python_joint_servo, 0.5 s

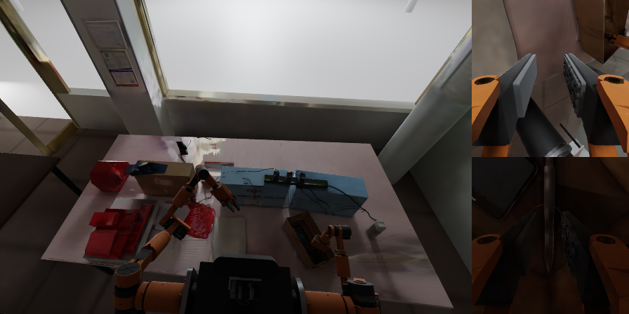R joints 112 -64 -92 -90 26 112 26, 352 -437 48, -1 0 -100, -42 -91 0, 22. L joints -136 -93 124 -83 -63 104 -52, 478 54 314, -25 -57 -79, 0 -81 58, 26. Camera -95 13 1419, 66 4 -75, 6 -100 -1
right.servo_j([1.963, -1.123, -1.599, -1.572, 0.459, 1.958, 0.455])
right.gripper.move(0.022)
left.servo_j([-2.366, -1.620, 2.168, -1.448, -1.107, 1.822, -0.913])
left.gripper.move(0.026)

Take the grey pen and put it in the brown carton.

right.servo_j([2.162, -1.097, -1.530, -1.768, 0.528, 2.362, 0.504])
right.gripper.move(0.031)
left.gripper.move(0.028)
